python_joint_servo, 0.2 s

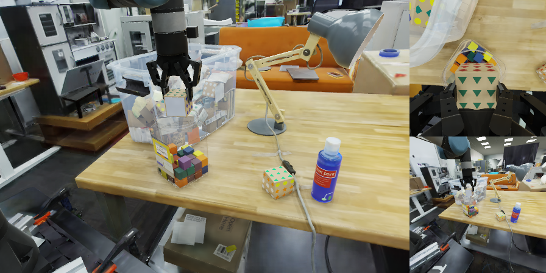R joints -202 -90 116 -116 -90 -43, 471 -46 241, 0 0 -100, 35 -94 0, 49. Camera 4 -464 458, 71 52 -48, 56 -82 -6
arm.servo_j([-3.527, -1.573, 2.018, -2.021, -1.570, -0.744])
arm.gripper.move(0.049)

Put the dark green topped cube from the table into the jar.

arm.servo_j([-3.527, -1.508, 2.132, -2.192, -1.570, -0.744])
arm.gripper.move(0.008)
